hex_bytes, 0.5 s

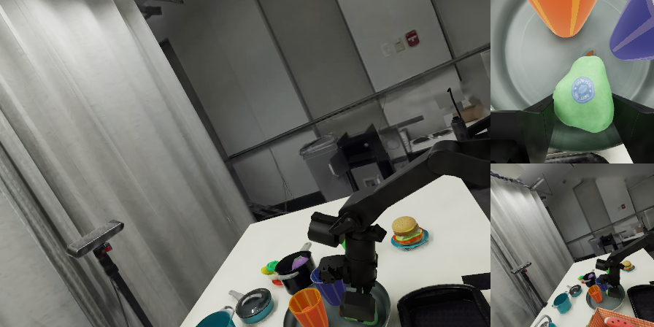R 42 493 612, -30 94 17, 45 -1 89, 50. Camera 530, -7 15 99, 90 44 0

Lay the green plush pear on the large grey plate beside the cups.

7F48057FE7FC7FD8090E5
